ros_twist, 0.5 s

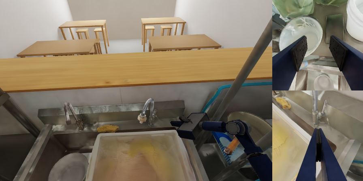R 567 -190 397, 52 54 -66, 72 -70 0, 0. L 406 799 694, -28 54 -79, 96 15 -24, 40. Base. Camera 114 -2 1032, 76 4 -65, 3 -100 -2

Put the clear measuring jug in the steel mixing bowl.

right_twist: {linear: {x: 0.000, y: 0.000, z: 0.000}, angular: {x: 0.00, y: 0.00, z: 0.00}}
right_gripper: {position: 0.000}
left_twist: {linear: {x: -0.011, y: 0.044, z: -0.068}, angular: {x: 0.01, y: -0.01, z: -0.16}}
left_gripper: {position: 0.040}
cmd_vel: {linear: {x: 0.000, y: 0.000}, angular: {z: 0.000}}
